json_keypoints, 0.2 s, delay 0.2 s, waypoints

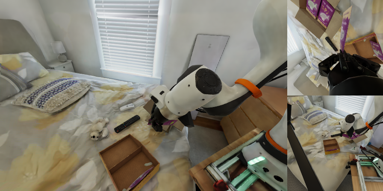R 331 419 227, 50 10 -86, -83 35 -44, 10. Camera 26 615 624, 74 -36 -56, -42 -91 4
{"arm": {"points": [271.0, 407.4, 330.4, 343.1, 413.7, 233.5, 318.5, 424.2, 220.4]}}

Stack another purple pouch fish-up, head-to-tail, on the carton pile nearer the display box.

{"arm": {"points": [377.0, 343.7, 318.0, 454.1, 307.0, 233.1, 443.3, 319.0, 220.6]}}
